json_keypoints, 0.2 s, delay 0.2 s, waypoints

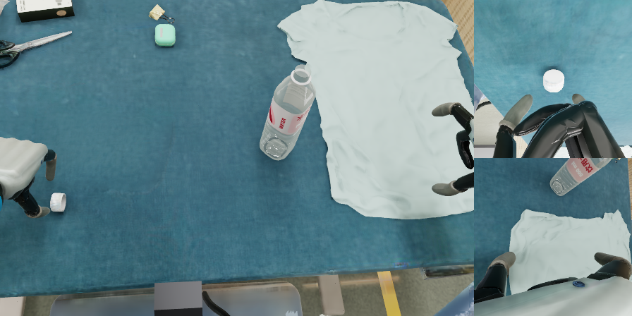R 309 -394 183, 44 38 -81, 89 -3 46, 100, tips -5 72 141, -10 161 142, -27 84 109, -35 82 78, -49 87 64. L 316 212 57, -2 -53 -85, 100 -3 0, 49, tips 25 84 126, 45 126 144, 49 71 97, 49 79 70, 61 81 55. Camera -3 2 722, 49 -13 -86, -8 -99 11
{"right": {"points": [256.8, -439.8, 281.0, 256.0, -392.1, 155.6, 362.4, -395.4, 211.2], "thumb": [-5.5, 71.6, 140.8], "index": [-10.1, 160.5, 142.0], "middle": [-27.2, 84.0, 108.6], "ring": [-35.4, 82.5, 77.9], "little": [-49.5, 86.5, 64.0]}, "left": {"points": [318.4, 276.1, 158.4, 350.4, 211.1, 56.8, 281.9, 213.3, 57.0], "thumb": [25.1, 83.8, 126.4], "index": [44.6, 126.3, 143.9], "middle": [48.8, 70.7, 97.5], "ring": [49.4, 79.3, 70.1], "little": [60.5, 81.5, 54.8]}}

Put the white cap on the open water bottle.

{"left": {"points": [318.8, 272.6, 146.3, 349.0, 207.5, 44.8, 284.1, 209.7, 44.9], "thumb": [25.1, 83.7, 126.5], "index": [44.6, 126.4, 143.9]}}
